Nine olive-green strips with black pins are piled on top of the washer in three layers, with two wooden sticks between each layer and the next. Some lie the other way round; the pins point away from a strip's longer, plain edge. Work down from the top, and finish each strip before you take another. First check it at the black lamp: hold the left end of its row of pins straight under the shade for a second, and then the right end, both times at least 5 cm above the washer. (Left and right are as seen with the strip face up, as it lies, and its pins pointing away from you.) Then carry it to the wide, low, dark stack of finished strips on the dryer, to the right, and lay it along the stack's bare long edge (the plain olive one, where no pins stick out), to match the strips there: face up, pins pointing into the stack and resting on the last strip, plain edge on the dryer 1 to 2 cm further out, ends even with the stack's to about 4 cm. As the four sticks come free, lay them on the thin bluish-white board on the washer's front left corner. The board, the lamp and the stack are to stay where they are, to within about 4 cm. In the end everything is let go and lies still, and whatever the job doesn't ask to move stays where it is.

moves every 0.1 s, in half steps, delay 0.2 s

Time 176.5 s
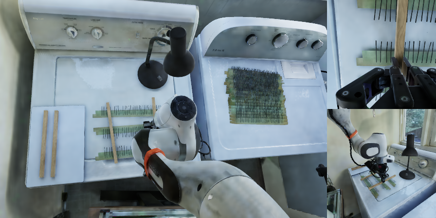C571 R534706285498600503401498488012e550564198

R315476455496506495490
R318490457496506495490
R321498465496508495490
R327506471495508494490
R331512476495508494490
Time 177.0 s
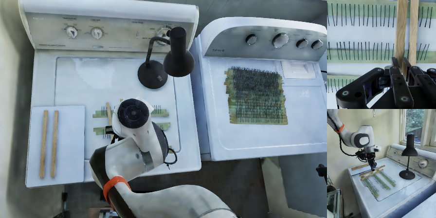C571 R498698277497600503401498488012e545563193

R341518480495508494490
R352524484495508494490
R366532486495508494490
R376536488497508493490
R393548491497506493490
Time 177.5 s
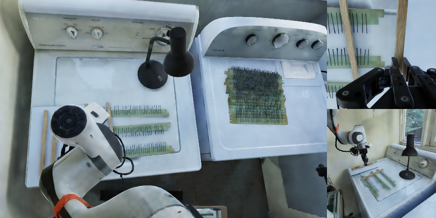C571 R468698271497600501401497490012e537566199

R405556495497506493490
R433566497497506493490
R454574501499506494490
R474572505499506494490
R484566507502506495490
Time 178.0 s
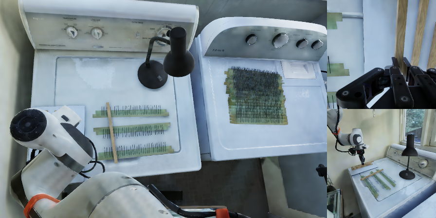C571 R452706268498600499400498491012e528571207

R489554509503504497490
R491542509503504497490
R493530508505504496490
R494520507505504496490
R494516507505504498490
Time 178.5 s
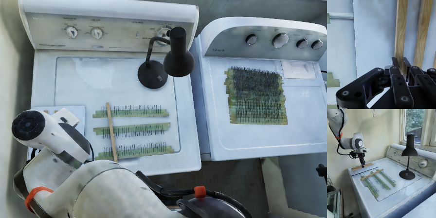C571 R451713268499600498400499491012e525575212

R494514507505504498490
R496514506505504498490
R497514503505504496490
R496514502
R496510502
